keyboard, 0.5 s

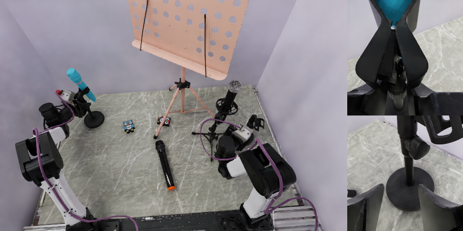R 294 816 464, 64 7 76, 75 10 -65, 50. L -459 780 626, 42 11 90, 91 0 -42, 24. Camera 924, -2 82 57, 100 2 0

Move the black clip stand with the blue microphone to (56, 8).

R> d1 f1 x1 L> x24
